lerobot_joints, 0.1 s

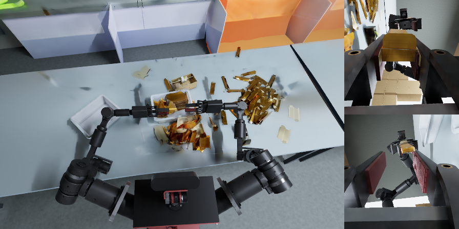R joints -75 84 125 -83 105 99 19, 491 -114 272, 0 100 1, -13 1 -99, 40. L joints 52 90 -94 -81 -89 66 -26, 480 20 258, 2 -100 -6, 0 -6 100, 26. Camera -120 15 1313, 48 -2 -88, -5 -100 0
{"right_j1.pos": -74.9, "right_j2.pos": 84.3, "right_j3.pos": 125.3, "right_j4.pos": -82.6, "right_j5.pos": 104.5, "right_j6.pos": 99.5, "right_j7.pos": 18.7, "right_grip.pos": 47, "left_j1.pos": 52.1, "left_j2.pos": 90.1, "left_j3.pos": -94.5, "left_j4.pos": -80.8, "left_j5.pos": -89.5, "left_j6.pos": 66.5, "left_j7.pos": -25.7, "left_grip.pos": 30}

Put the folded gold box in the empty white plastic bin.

{"right_j1.pos": -74.9, "right_j2.pos": 84.3, "right_j3.pos": 125.3, "right_j4.pos": -82.6, "right_j5.pos": 104.5, "right_j6.pos": 99.5, "right_j7.pos": 18.7, "right_grip.pos": 48, "left_j1.pos": 52.3, "left_j2.pos": 86.3, "left_j3.pos": -97.1, "left_j4.pos": -78.8, "left_j5.pos": -88.8, "left_j6.pos": 70.0, "left_j7.pos": -18.4, "left_grip.pos": 25}
